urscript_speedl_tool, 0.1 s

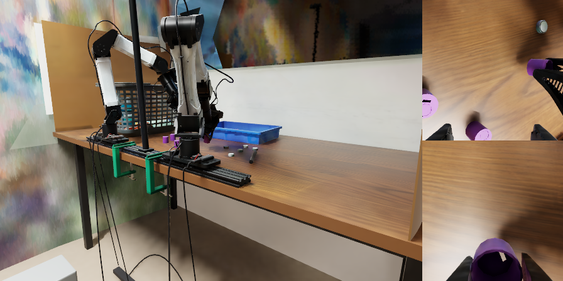R -17 190 1024, 11 86 50, 84 19 -51, 27. L -123 88 1151, 53 80 -29, 45 -56 -70, 44. Camera 242, 0 20 98, 100 0 0

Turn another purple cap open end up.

speedl(in_tool([-0.015, 0.005, 0.030, -0.43, -0.25, -0.16]), a=5) # right
rq_move(201) # right
speedl(in_tool([-0.035, -0.008, 0.009, 0.51, 0.13, 0.50]), a=5) # left
rq_move(140) # left
